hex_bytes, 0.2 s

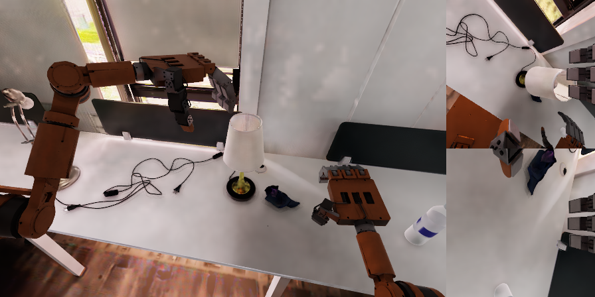R 344 623 403, 1 100 -1, -85 1 -52, 108, tips -129 -34 145, -217 -156 115, -194 -188 112, -167 -214 99. L -79 329 509, -11 97 -22, 22 24 95, 115, tips -130 41 142, -208 171 111, -182 201 110, -153 225 98. Base. Camera 786, 0 66 75, 100 0 0

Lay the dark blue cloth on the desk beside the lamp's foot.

7F880F7F97F87F97F90E38008008008008008008008008008008008008008008008008008000E4800800800800800800800800800800800800800800800
